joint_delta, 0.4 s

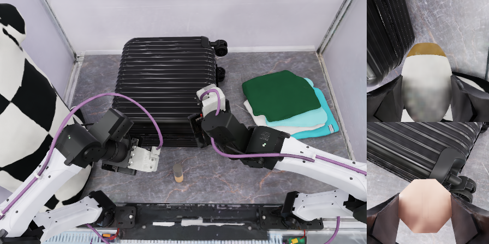R joints 66 71 69 -34 34 20, 216 -27 276, 79 38 -48, 45 -89 4, 63. L joints -41 54 65 -80 1 62, 146 217 220, 26 -26 -93, -93 19 -31, 53. Camera -171 5 969, 49 4 -87, 1 -100 -4

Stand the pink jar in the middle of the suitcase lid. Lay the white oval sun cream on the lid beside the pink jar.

R413593564585372416459 L548480541520555448493
